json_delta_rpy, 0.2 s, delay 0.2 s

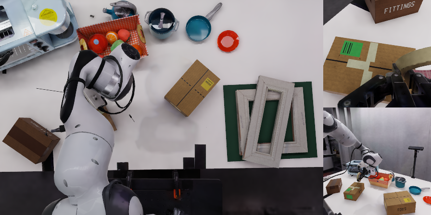R 524 255 133, -39 58 -72, 82 58 2, 13. Camera 441 -23 1165, 6 -2 -100, 0 -100 2

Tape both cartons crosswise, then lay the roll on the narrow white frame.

{"arm": {"position": {"x": -0.7, "y": 0.2, "z": -7.3}, "rotation": {"roll": 0.2, "pitch": 0.1, "yaw": 0.3}, "grip": 0.00}}
